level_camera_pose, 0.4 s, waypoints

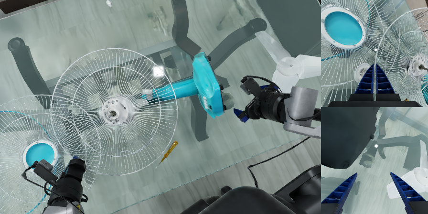R 311 1001 308, -23 89 40, 71 -13 69, 101. L -294 1015 100, -12 75 65, 51 -51 69, 5. Camera 1084, 0 96 27, 100 0 0
R578750327477589540571487569101 L426754275488575565551449569005

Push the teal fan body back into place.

R559739309453581534547490588102 L426754275488575565551449569000
